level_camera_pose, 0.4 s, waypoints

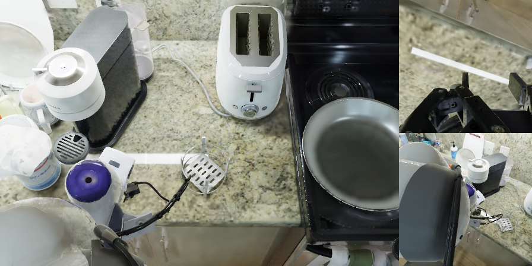R -203 947 361, -9 96 25, -93 1 -36, 54. Camera 1047, 0 87 50, 100 0 0
R449737340491596525407501464054

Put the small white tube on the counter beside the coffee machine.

R425743336491598518411501454055
